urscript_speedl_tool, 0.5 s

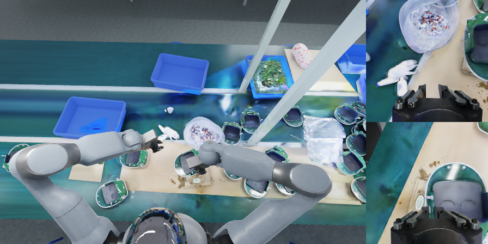R 83 1054 257, -13 99 -1, -36 -3 93, 13. L -106 1040 401, 37 89 28, 40 12 -91, 25. Camera 1233, 1 88 47, 100 -1 0

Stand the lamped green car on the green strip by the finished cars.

speedl(in_tool([0.000, 0.000, 0.000, 0.00, 0.00, 0.00]), a=5) # right
rq_move(255) # right
speedl(in_tool([-0.344, -0.098, -0.091, 0.11, -0.16, 0.00]), a=5) # left
rq_move(190) # left
